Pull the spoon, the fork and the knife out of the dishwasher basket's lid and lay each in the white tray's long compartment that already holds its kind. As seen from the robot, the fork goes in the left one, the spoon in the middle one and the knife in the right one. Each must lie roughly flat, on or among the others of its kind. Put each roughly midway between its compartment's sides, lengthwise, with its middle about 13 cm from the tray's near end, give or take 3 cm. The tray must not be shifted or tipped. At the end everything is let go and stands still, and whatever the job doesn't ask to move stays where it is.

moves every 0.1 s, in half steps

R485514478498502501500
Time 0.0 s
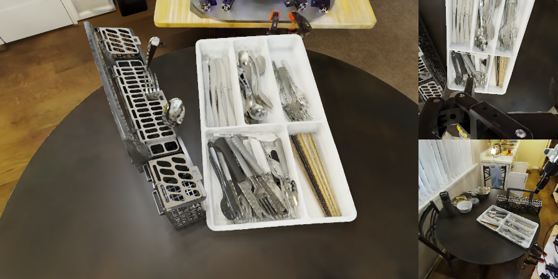C563 R530537374506596474598500522087e539485510

R468526456498502504500
R454538436496504505500
R443546424495504507500
R437550421496504509500
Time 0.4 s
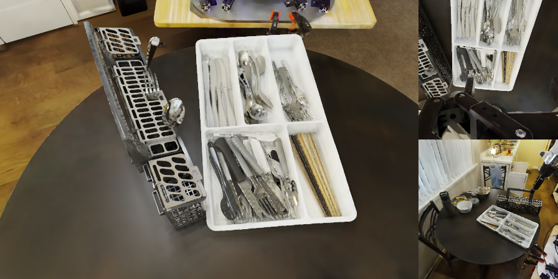C563 R526541366504596471598502519087e539481504

R435550422497504511500
R435548422497504511500
R434546420495504512500
R432544421494502510500
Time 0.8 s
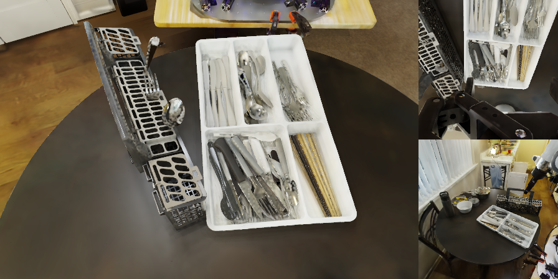C563 R518549356499595469599506516087e538474494

R432542421495502512500
R431542420495502512500
R431542420495504512500
R431544420494504513500
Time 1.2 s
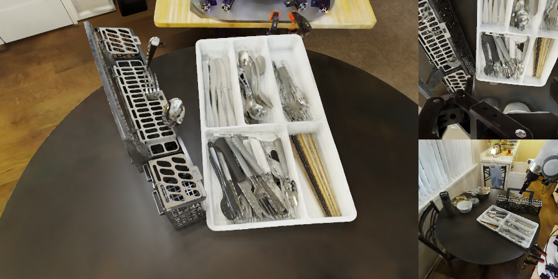C563 R511556346495594466599510513087e538469481

R430546418494504513500
R431546420495504515500
R433548419495504515500
R433550419495506515500
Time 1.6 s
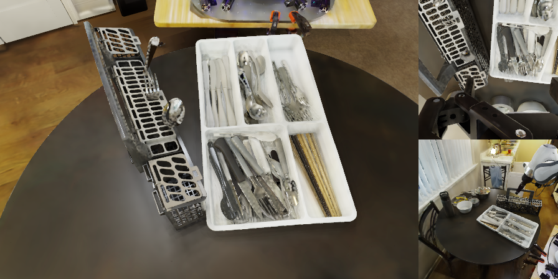C563 R503564336489592463598515510087e537466467

R434550420492506514500
R435554422492508514500
R436556424490510515500
R440554428490510515500
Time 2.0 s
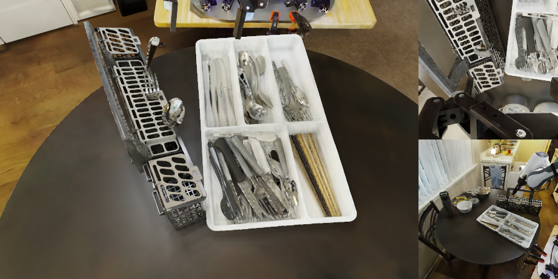C563 R496572326482590460597522506087e536465452

R455540441494508513500
R464536449494506510500
R470528455493506508500
R471524461493506508500
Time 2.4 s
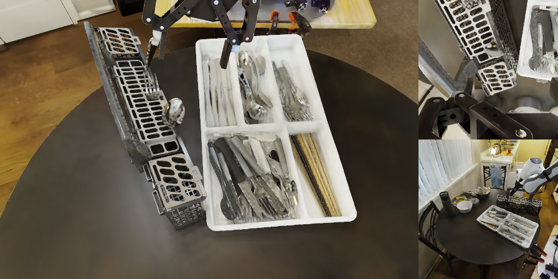C563 R491579320477588459596526502087e535466442

R474522467494504506500
R478518469494504506500
R480514472496502505500
R482512473496502505500
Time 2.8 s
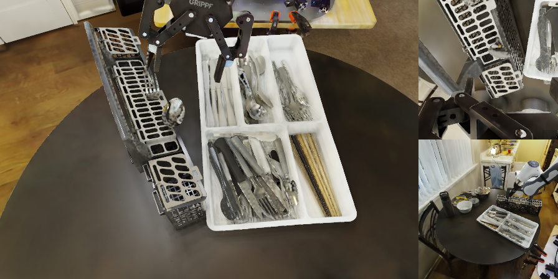C563 R489583318474587459596528501087e534467437

R483510475495502503500
R482510476495502503500
R483510478495502503500
R485504481
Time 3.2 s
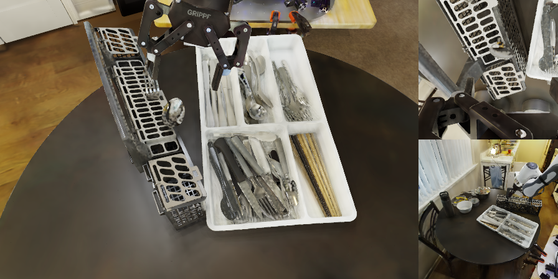C563 R488585316474587458596529499087e533468434

R487500485
R487496489
R487494489
R488494491
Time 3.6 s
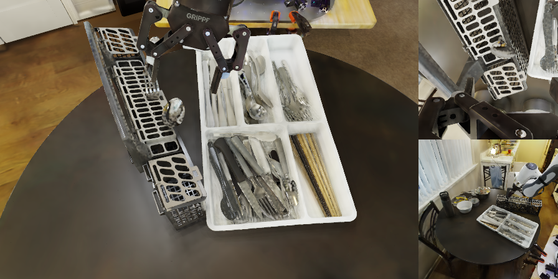C563 R488585315473586457596529499087e533469432

R489496493
R494498494
hold
hold
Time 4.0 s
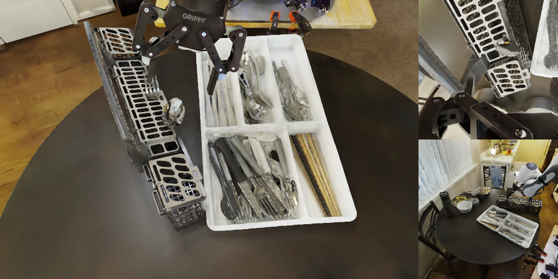C563 R486585314472586457595530499087e533469432

hold
hold
hold
R495528503500500500470
R489550504500500500470
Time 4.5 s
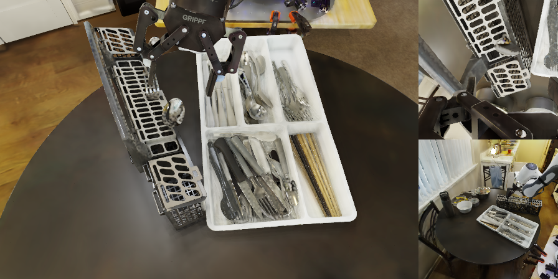C563 R486586314472586456595530499079e533469431

R486554503500500500474
R486558503500500500484
R487552501500500500494
R488544500
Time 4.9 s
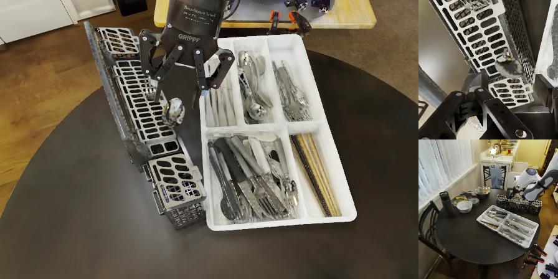C563 R484594315472586456595530499057e531472425

R491536496
R494526494
R496520493
R496516493
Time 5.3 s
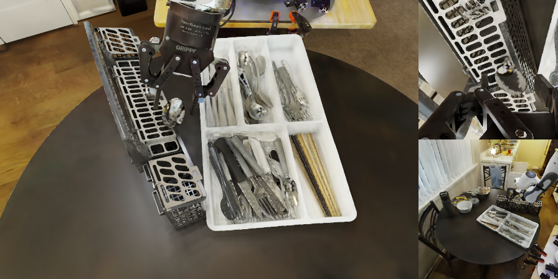C563 R483599315472586457595530499057e530474421

R497516495
R495516496
R496514498
R496514498
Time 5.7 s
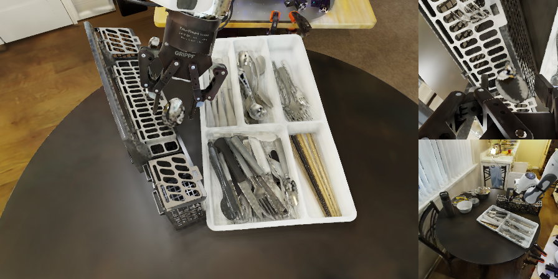C563 R482601315472586456595530499057e530475419

R498508497
R500504496
R500500496
hold
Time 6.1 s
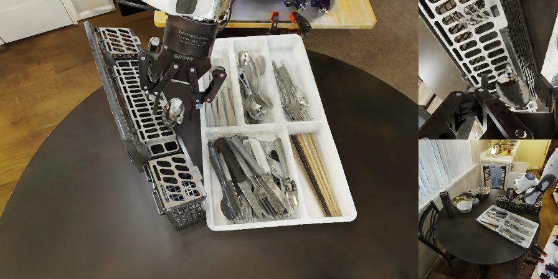C563 R481602315472586456595530499057e530475418

hold
hold
R502500499500500500460
R503500501500500500460
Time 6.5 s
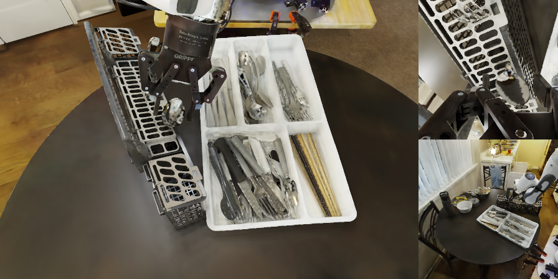C563 R482602314472586456595530499049e530475418

R501500502500500500460
R500500500500500500460
R501500502500500500461
R501500502500500500461
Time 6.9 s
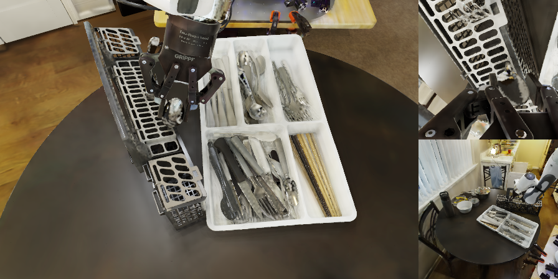C563 R482602314472586456595530499038e530475418

R501500502500500500461
R501500502
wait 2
R500500500
R497494502502496499490
R495488503504492500490
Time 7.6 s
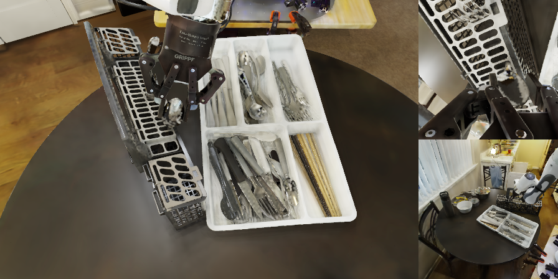C563 R482602314473586456595530499038e529475418

R496472498507480500490
R499456494510470501490
R504438495515462503490
R510424497516458504490
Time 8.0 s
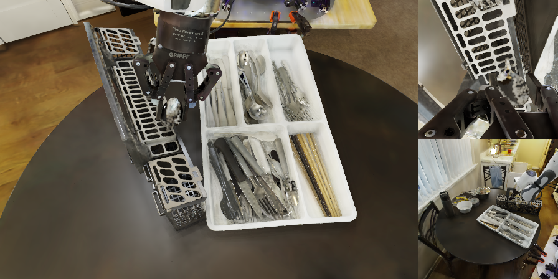C563 R482598312479587455595529513038e524474422

R517420502516454504490
R524424509519452505490
R526428517516462504490
R525430520513472502490
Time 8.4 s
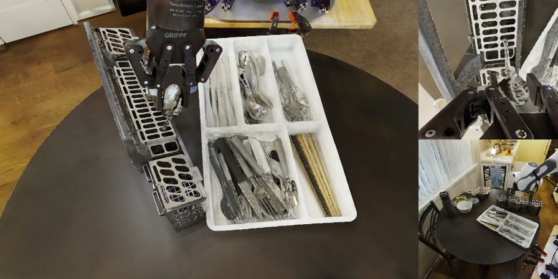C563 R484588311486589457590530532038e526471429

R525430523510482501490
R524430526507488500490
R524430526507492500490
R524430526505494501490
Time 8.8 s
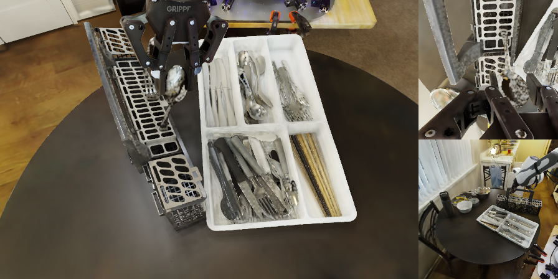C563 R486579313488590458588529536038e532468434

R524428526505496501490
R524426526504496500490
R520444523504496500490
R517462518504494500490
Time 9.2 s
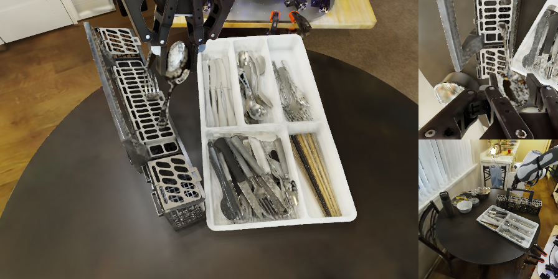C563 R487571314487590458588530536038e537467439

R515480514504494500490
R514492513505494497490
R514496513505494497490
R514496513505496497490
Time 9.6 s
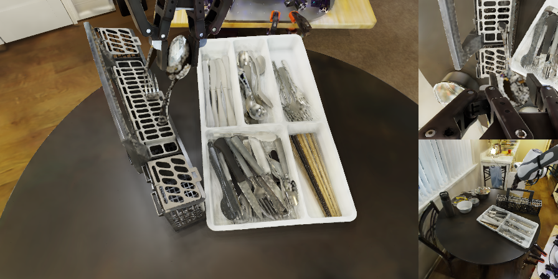C563 R488570315487590459588529537038e539466440

R512492509
R510492506
R505494504
hold
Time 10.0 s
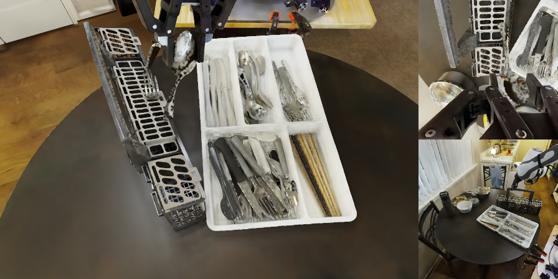C563 R490569316488591460588528539038e540466441

R497500502
R496502500
R497504499
hold
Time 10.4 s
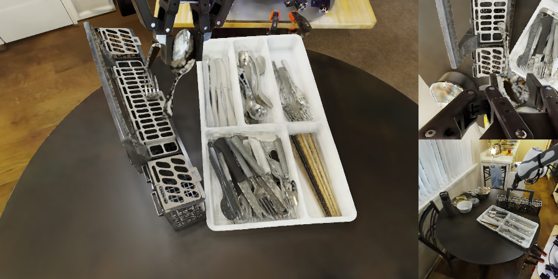C563 R489569316488591460588528539038e540466441

hold
hold
hold
hold
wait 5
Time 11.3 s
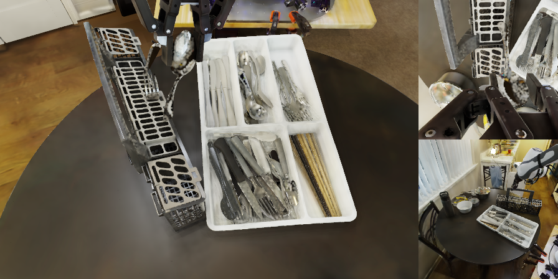C563 R489569316488591460588528539038e540466441

hold
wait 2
R522502510514504504490
R545506523530510504490
R566514538544514505490
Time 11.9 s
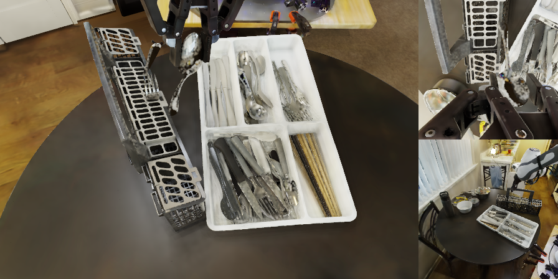C563 R493571318487594469588526540038e541466440

R572514546549518504490
R566520555549518504490
R561528558547520505490
R542524541534516503490
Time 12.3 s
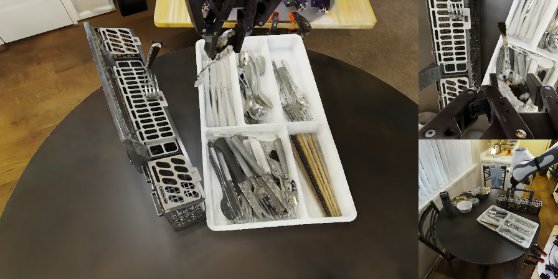C563 R504575327482598493590519539038e542467439

R541532539534514503490
R541538543539516503490
R535534537533514502490
R540542537536514502490
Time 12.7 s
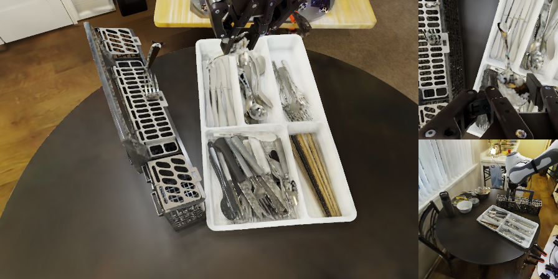C563 R510581334480597512592514536038e538468435

R540548542539514503490
R535540533534512503490
R537548532536514502490
R537556536541516504490
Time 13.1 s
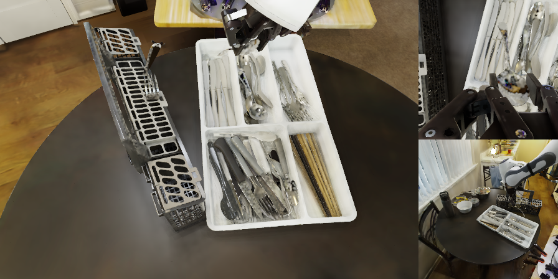C563 R515588341480593530594510533038e532470428

R529546530534514503490
R529556527537514504490
R527564531541514504490
R520550523535512505490
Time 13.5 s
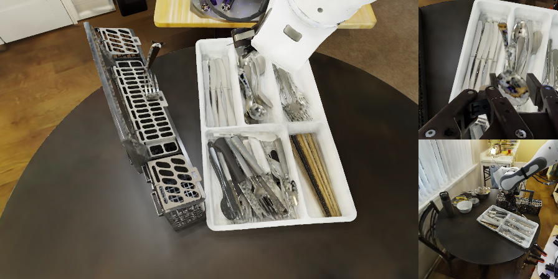C563 R520596347481586548596505529038e525476418

R521562520540514505490
R520568523545516506490
R513552515535512505490
R514564513539512508490
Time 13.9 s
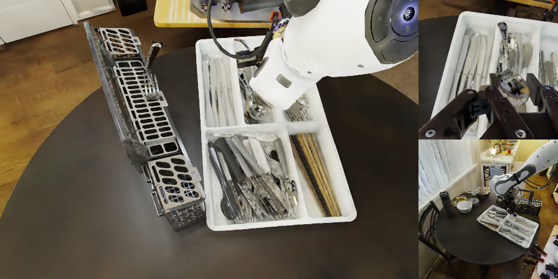C563 R523605351484576563597501524038e520486405

R512568514543514507490
R512576514552516510490
R512586509554516510490
R508568502542514508490
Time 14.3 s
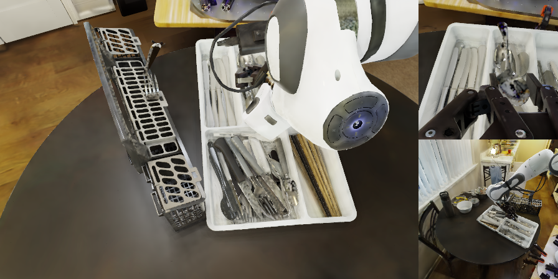C563 R524616355487559579598499518038e518501393

R507564496532510507490
R505550493522508506490
R502538492517506506490
R501530495516504507490
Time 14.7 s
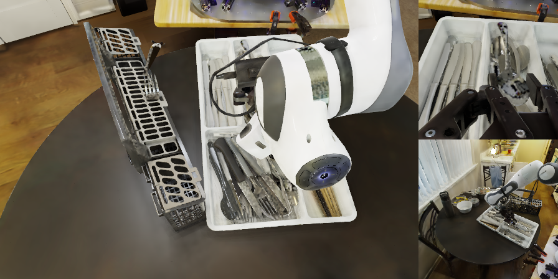C563 R525626355490551585599497513038e517514385

R502518496511502507490
R503516498508502507490
R502512499507500508490
R500510500506500506490
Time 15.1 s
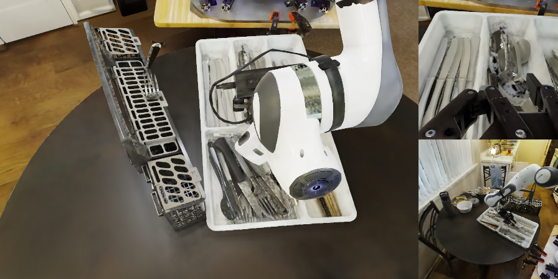C563 R525630354491549587599497512038e517519383

R500510500506500506490
R498512501506500506490
R498514501504498507490
R499512503504498507490
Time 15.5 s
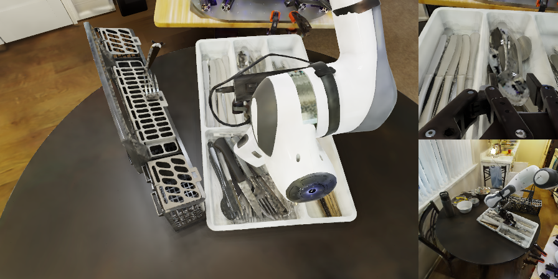C563 R525632355491548587599497512038e517521382

R500508500504498507490
R500504500504498507490
R499500498504498507490
R499500498503498505490
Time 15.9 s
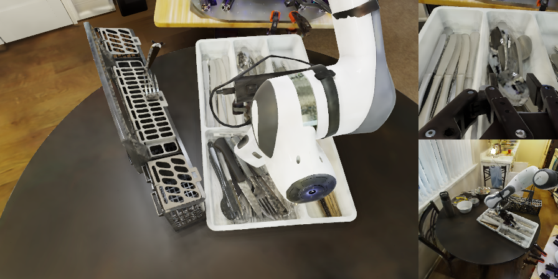C563 R525632355491548587599497512038e518521382

R499500498503498505490
R499500498503498505514
R499500498503498505508
R500498500502500503508
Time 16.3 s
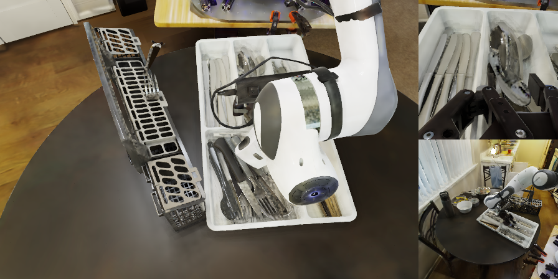C563 R525633354489547587599499513045e519522382

hold
R496496500
R497496502
hold
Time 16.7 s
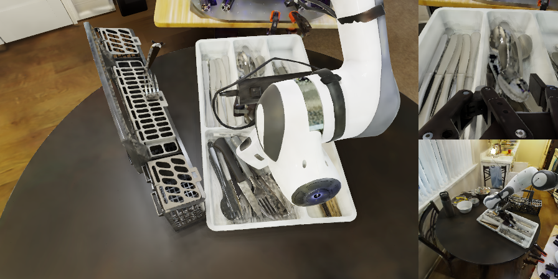C563 R525633354489547588599500513046e520522381

hold
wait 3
R497458502490496499500
R494418501482492497500
R487386501468486496500
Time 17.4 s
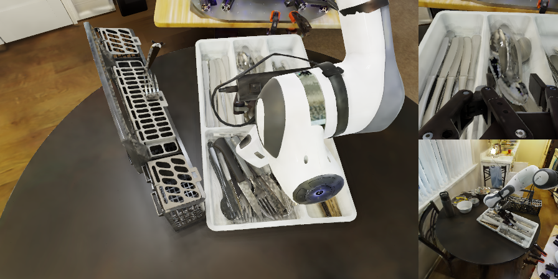C563 R525628353489549586599500513046e519517384

R483368503455480494500
R480368509447474491500
R477374520445470492500
R471386526445468492500
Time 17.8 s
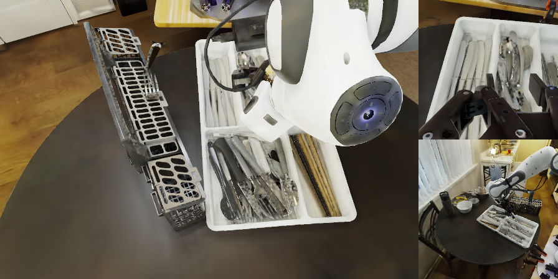C563 R521609349484568571598501521046e520494398

R467396531445468492500
R462406531447470491500
R459410528447472491500
R452418525447472491500
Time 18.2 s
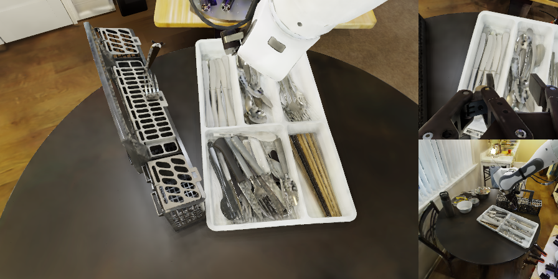C563 R514593349480585550595503532046e528475419

R448424523445470492500
R445434520443470493500
R441440518444470495500
R435448516445470497500
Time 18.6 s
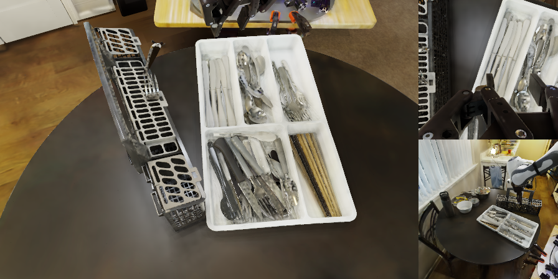C563 R505583349481595524591508541046e540467439

R434456513445470497500
R432468509445472497500
R431476507445472497500
R433488504445472497500
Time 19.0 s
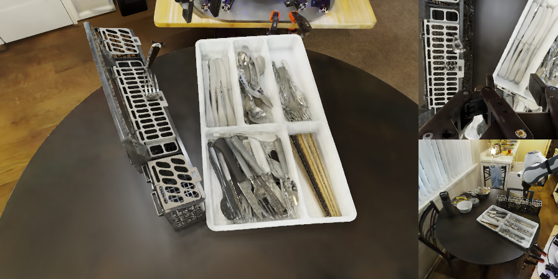C563 R493578349484599496587516547046e548465451

R436496500445472497500
R443506498446472499500
R450512497452474500500
R464514498462478501500
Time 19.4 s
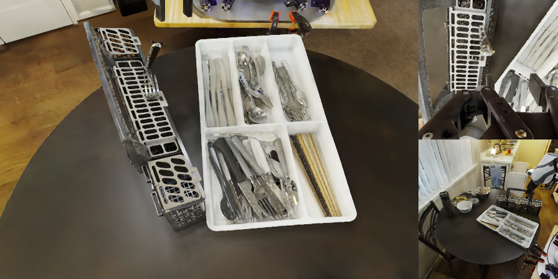C563 R483578349490595470582525551046e546465456

R472516495470482503500
R479516491477486504500
R482518489482488505500
R482520489485490506500
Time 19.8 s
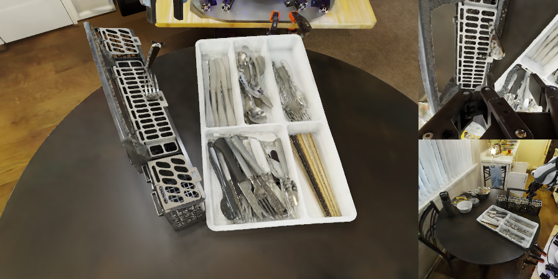C563 R479580349493591460580529552046e542465457

R482520492488492507500
R482518492488492507500
R481518495488492507500
R481516495491492508500
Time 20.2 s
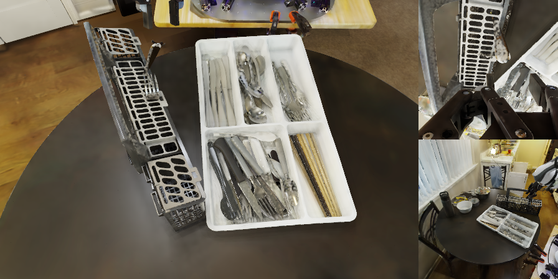C563 R477582348495589454579531552046e539465456

R484512496493494508500
R486508496496496509500
R490504494496496509500
R492502493498498508500
